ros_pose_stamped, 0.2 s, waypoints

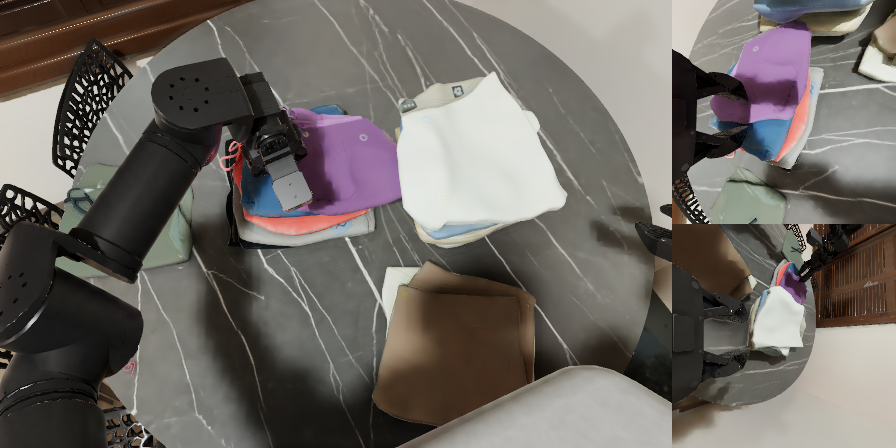R 370 -412 288, 74 32 -59, 39 -92 0, 46. L 615 112 143, 26 -2 -96, -28 96 -10, 46. Camera 164 62 844, 41 -5 -91, -12 -99 0
right_pose: {position: {x: 0.3703, y: -0.4121, z: 0.2882}, orientation: {x: -0.873, y: -0.178, z: -0.444, w: 0.093}}
right_gripper: {position: 0.0459}
left_pose: {position: {x: 0.6151, y: 0.1119, z: 0.1434}, orientation: {x: -0.145, y: 0.980, z: -0.031, w: 0.129}}
left_gripper: {position: 0.0463}

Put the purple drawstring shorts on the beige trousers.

right_pose: {position: {x: 0.3703, y: -0.4118, z: 0.2882}, orientation: {x: -0.873, y: -0.179, z: -0.444, w: 0.093}}
right_gripper: {position: 0.0456}
left_pose: {position: {x: 0.6139, y: 0.1098, z: 0.1383}, orientation: {x: -0.145, y: 0.981, z: -0.031, w: 0.128}}
left_gripper: {position: 0.0459}
